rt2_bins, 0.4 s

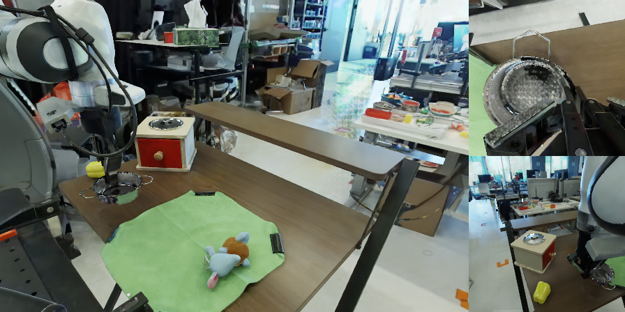R 482 255 66, 0 0 -100, 11 99 0, 8. Camera 286 -335 387, 63 65 -42, 73 -69 2

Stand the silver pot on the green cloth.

0 158 46 121 128 128 128 255
